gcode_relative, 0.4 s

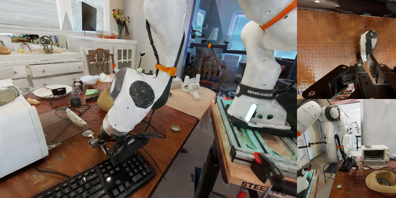R 543 286 15, 53 -24 -81, 44 90 2, 17. Camera 264 665 421, 24 -88 -41, -95 -30 8

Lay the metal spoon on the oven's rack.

G91 G1 X0.5 Y0.0 Z0.9 A0.0 B0.0 C0.0 S0.0
